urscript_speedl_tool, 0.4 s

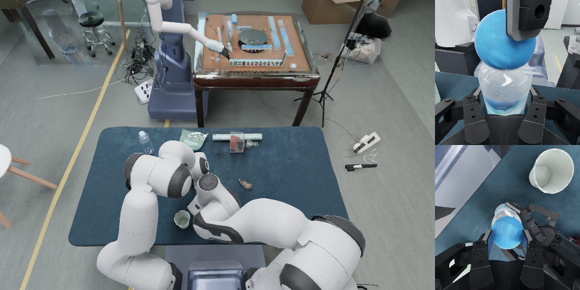R -25 1094 375, -1 100 2, -69 -2 73, 40. L -25 1195 371, 19 39 -90, -98 0 -21, 53. Camera 1256, 1 83 56, 100 -1 0

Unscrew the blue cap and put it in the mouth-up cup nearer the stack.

speedl(in_tool([0.000, 0.001, -0.025, 0.00, 0.00, 0.00]), a=5) # right
rq_move(165) # right
speedl(in_tool([0.000, 0.000, 0.000, 0.00, 0.00, 0.00]), a=5) # left
rq_move(150) # left
